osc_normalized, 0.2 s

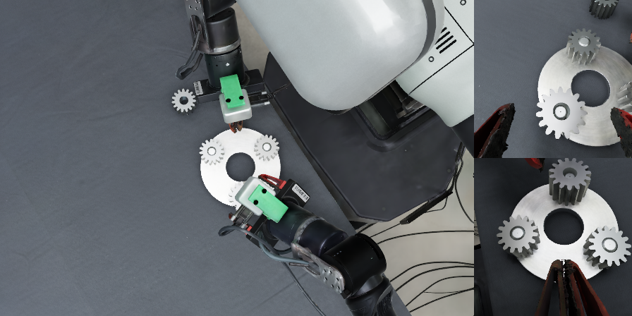R 176 -49 61, 27 67 -70, 93 -36 1, 0. L 228 72 75, 23 -67 -70, -95 -32 -1, 70. Camera 290 127 1012, -9 -13 -99, -83 55 0

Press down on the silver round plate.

[0.014, 0.013, -0.180, -0.007, 0.003, -0.003, 1.00, 0.014, -0.036, -0.159, 0.000, 0.000, 0.000, -0.52]
